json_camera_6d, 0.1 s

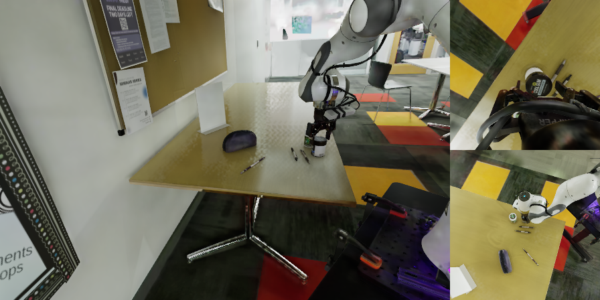R 441 -37 1120, 7 90 44, -91 23 -33, 90. Camera 563, -6 -89 -45
{"arm": {"position": [0.441, -0.037, 1.120], "rotation": [0.399, 0.374, -0.837, -0.914, 0.234, -0.331], "gripper": 0.090}}

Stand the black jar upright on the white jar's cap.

{"arm": {"position": [0.440, -0.036, 1.123], "rotation": [0.393, 0.389, -0.833, -0.917, 0.234, -0.323], "gripper": 0.050}}
